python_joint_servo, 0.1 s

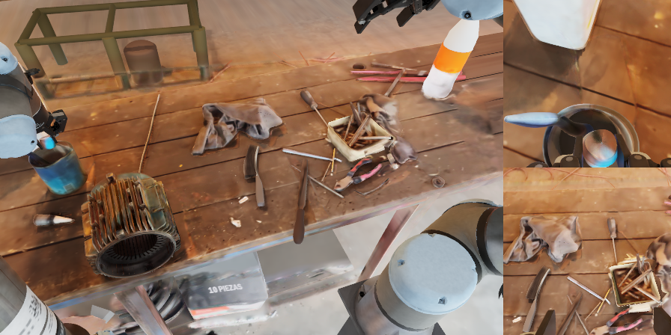R joints -72 -53 -111 -77 81 15, 376 -413 447, 52 0 -86, 0 -100 0, 88. L joints -83 -101 -116 -30 95 -13, 602 309 155, 38 13 -92, 34 -94 1, 32. Camera -127 -3 715, 64 -21 -74, -30 -95 0
right.servo_j([-1.257, -0.920, -1.933, -1.337, 1.412, 0.265])
right.gripper.move(0.088)
left.servo_j([-1.456, -1.761, -2.018, -0.531, 1.663, -0.223])
left.gripper.move(0.032)

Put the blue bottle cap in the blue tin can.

left.servo_j([-1.457, -1.769, -2.023, -0.518, 1.663, -0.224])
left.gripper.move(0.000)
